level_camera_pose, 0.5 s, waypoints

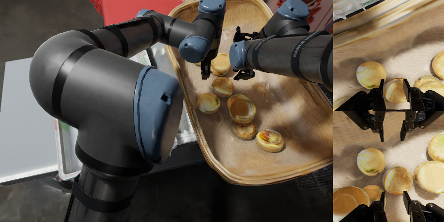R 266 748 538, -26 96 1, 6 1 100, 38. L 142 751 545, 6 100 -2, 6 1 100, 39. Camera 894, -1 89 45, 100 1 0
R567687385474596501506501600038 L535688386506600498506501600039

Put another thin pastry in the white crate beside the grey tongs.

R572697387473596501506501600038 L541698389505600499506501600039
